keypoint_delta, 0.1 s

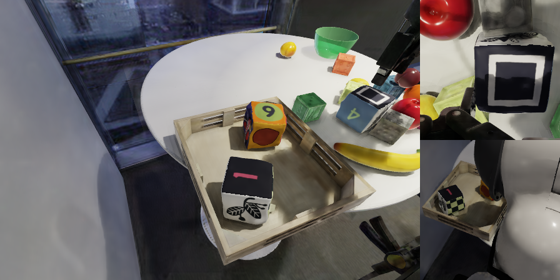R 392 228 405, 1 100 0, -84 1 -54, 88. Camera 358, 1 73 69, 100 -1 0

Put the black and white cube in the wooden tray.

R502508507496501501496498501
